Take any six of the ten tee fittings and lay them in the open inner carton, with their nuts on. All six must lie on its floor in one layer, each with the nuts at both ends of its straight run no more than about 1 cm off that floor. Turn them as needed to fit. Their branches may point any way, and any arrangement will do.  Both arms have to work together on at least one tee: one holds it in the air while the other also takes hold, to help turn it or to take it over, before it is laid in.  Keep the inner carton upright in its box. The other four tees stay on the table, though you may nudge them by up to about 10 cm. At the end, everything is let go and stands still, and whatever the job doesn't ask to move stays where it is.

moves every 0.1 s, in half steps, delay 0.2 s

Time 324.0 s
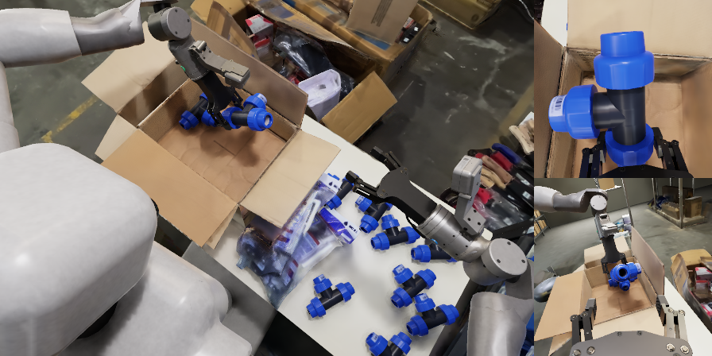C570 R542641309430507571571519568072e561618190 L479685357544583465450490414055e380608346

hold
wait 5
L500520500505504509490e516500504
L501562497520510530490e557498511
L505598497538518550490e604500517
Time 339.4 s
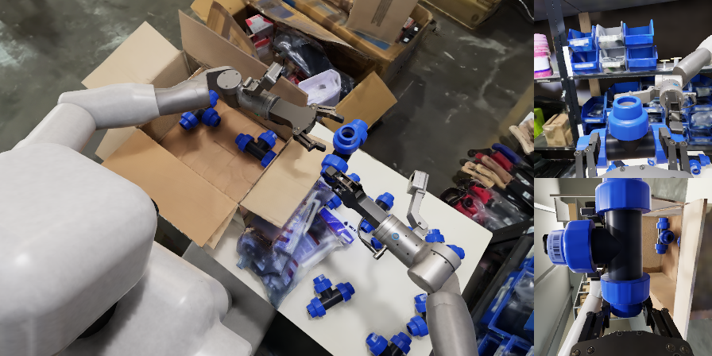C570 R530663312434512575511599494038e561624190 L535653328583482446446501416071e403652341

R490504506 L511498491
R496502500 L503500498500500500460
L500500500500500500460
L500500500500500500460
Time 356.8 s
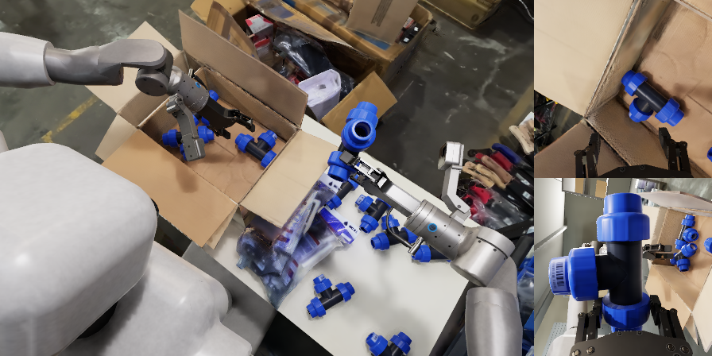C570 R533638308426510566521597510056e561618189 L487680346561578491422562505072e367612342

L540414482497508467500e494512497
L513468495500502488500e497506499
L503494501
hold
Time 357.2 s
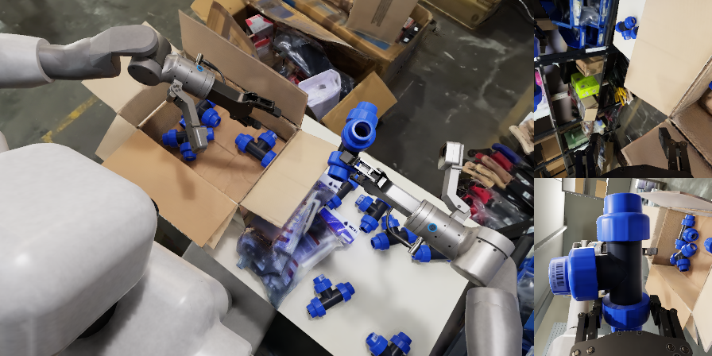C570 R533638308426510566521597510056e561618189 L501658340582554482446584510072e366615342

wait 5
L519488501502504492500e510506506
L567458496507516475500e544524521
L618428481509528456500e584552535
L637408466505534440500e608580533
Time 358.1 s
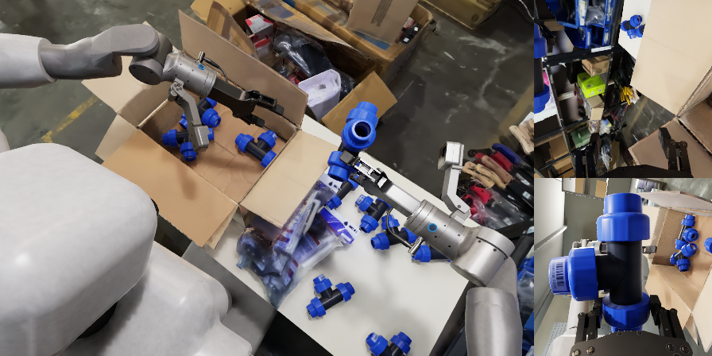C570 R533638308426510566521597510056e561618189 L505655341584550481452587514072e369617343

L620412457495534438500e611596517
L589432466487526450500e596594503
L552460482488514470500e563566494
L520486495493504488500e525530495
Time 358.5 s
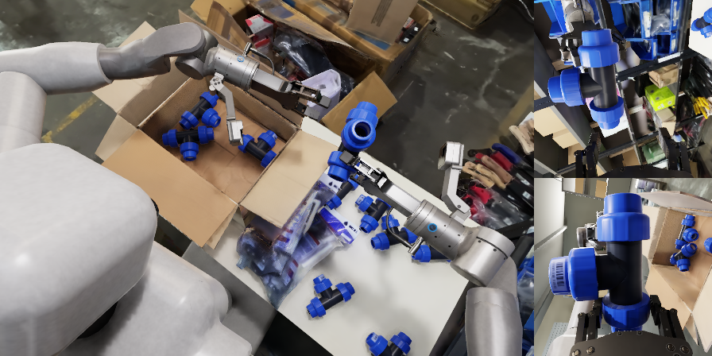C570 R533638308426510566521597510056e561618189 L529637333591515461494597523072e387630347

L504496500
hold
hold
hold
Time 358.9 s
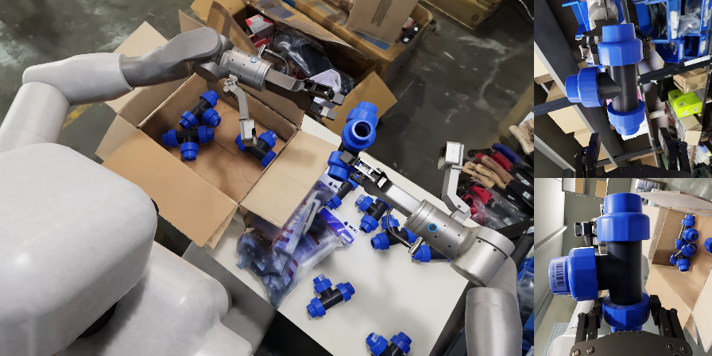C570 R533638308426510566521597510056e561618189 L534633332590504457505598519072e394637347

R493500504 L506500494
R486500508 L511502487497500499500
R480498509 L515502482496502498500
R480498509 L517502481
R480498509 L520502486
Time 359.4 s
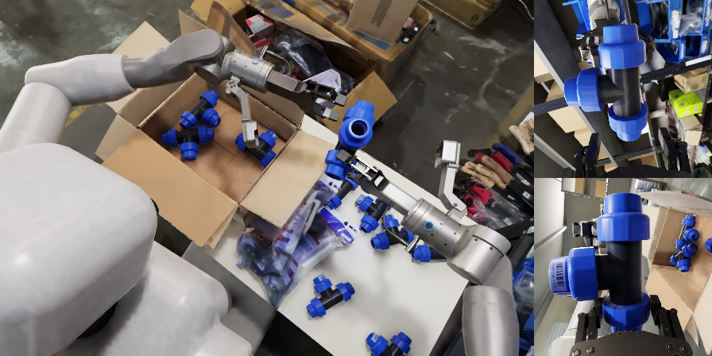C570 R531638310426510567521597510056e561619190 L535633330590503456506598518072e396638347

R480498509 L519502489
R488498507 L512502493
R497498502 L505502497498500501460
L503502501500500500460
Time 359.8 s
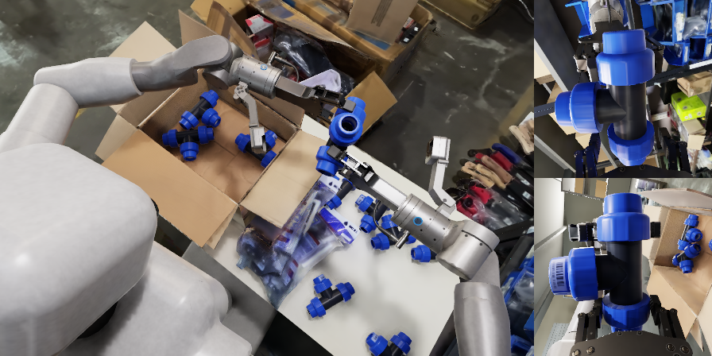C570 R527638311426510566521597510056e562619190 L538633328590502456506598517072e398639347

L502502499500500500460
L499500498500500500460
L499500498500500500460
L499500498500500500460
